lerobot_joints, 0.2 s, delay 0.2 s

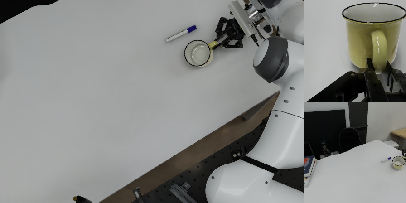R joints -53 77 13 -66 22 106 32, 503 -289 70, 4 75 -66, 100 -3 3, 18. Camera 107 215 1453, 23 -13 -96, -51 -86 0
{"j1.pos": -52.9, "j2.pos": 77.2, "j3.pos": 13.1, "j4.pos": -66.2, "j5.pos": 22.1, "j6.pos": 106.1, "j7.pos": 32.2, "grip.pos": 20}

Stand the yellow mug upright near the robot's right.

{"j1.pos": -50.5, "j2.pos": 81.1, "j3.pos": 10.8, "j4.pos": -61.7, "j5.pos": 19.7, "j6.pos": 108.3, "j7.pos": 32.9, "grip.pos": 0}
